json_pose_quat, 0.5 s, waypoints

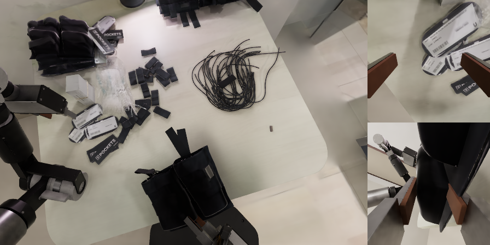R 214 49 92, 66 75 -1, 32 -29 -90, 29. L 483 464 81, -1 -2 -100, 0 -100 2, 74. Camera 313 42 640, 27 7 -96, 4 -100 -6
{"right": {"position": [0.214, 0.049, 0.092], "rotation": [0.587, -0.704, 0.096, -0.389], "gripper": 0.029}, "left": {"position": [0.483, 0.464, 0.081], "rotation": [0.010, 1.000, 0.000, -0.007], "gripper": 0.074}}

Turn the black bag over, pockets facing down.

{"right": {"position": [0.249, 0.045, 0.117], "rotation": [0.460, -0.709, -0.140, -0.516], "gripper": 0.028}}
